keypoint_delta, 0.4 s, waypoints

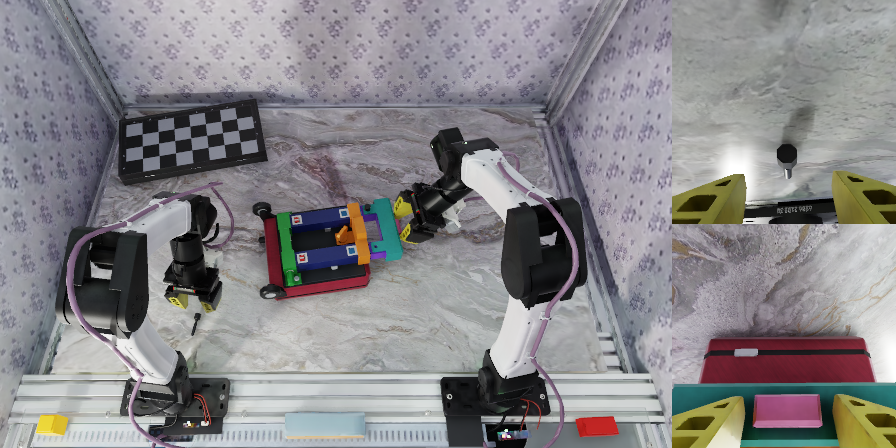R 137 854 495, -56 83 -10, 16 -1 -99, 45. L -287 918 343, -6 92 -39, 99 0 -16, 41. Camera 953, 0 86 50, 100 0 0

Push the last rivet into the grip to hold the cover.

R500500500500500504501500495 L499522495505498494496498496
